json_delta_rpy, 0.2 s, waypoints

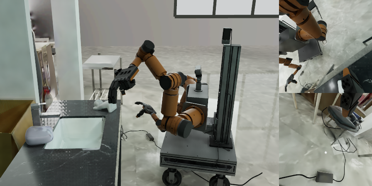R 661 -517 -498, 72 15 -68, -15 99 5, 150, tips -94 -46 167, -184 -207 115, -161 -231 111, -37 -91 42, -19 -109 35. L 494 614 143, -13 -17 -98, -35 93 -12, 151, tips -95 46 167, -183 208 115, -160 232 110, -37 91 42, -19 109 35. Base. Camera 26 2231 774, 21 -92 -34, -98 -22 0

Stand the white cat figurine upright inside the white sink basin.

{"right": {"position": {"x": 0.1, "y": 0.2, "z": 0.1}, "thumb": {"thumb_x": 0.0, "thumb_y": 0.1, "thumb_z": 0.0}, "index": {"index_x": 0.7, "index_y": 0.5, "index_z": 0.8}, "middle": {"middle_x": 0.6, "middle_y": 0.4, "middle_z": 0.7}, "ring": {"ring_x": -0.2, "ring_y": -0.1, "ring_z": -0.3}, "little": {"little_x": -0.3, "little_y": -0.1, "little_z": -0.6}}, "left": {"position": {"x": 0.0, "y": 0.1, "z": 0.0}, "rotation": {"roll": 0.0, "pitch": 0.1, "yaw": 0.0}, "thumb": {"thumb_x": 0.1, "thumb_y": 0.0, "thumb_z": 0.0}, "index": {"index_x": 0.4, "index_y": -0.3, "index_z": 0.5}, "middle": {"middle_x": 0.2, "middle_y": -0.1, "middle_z": 0.2}, "ring": {"ring_x": -0.2, "ring_y": 0.1, "ring_z": -0.3}, "little": {"little_x": -0.1, "little_y": 0.1, "little_z": -0.2}}, "base": {"forward": 6.4, "left": -1.7, "turn_left": -0.7}}
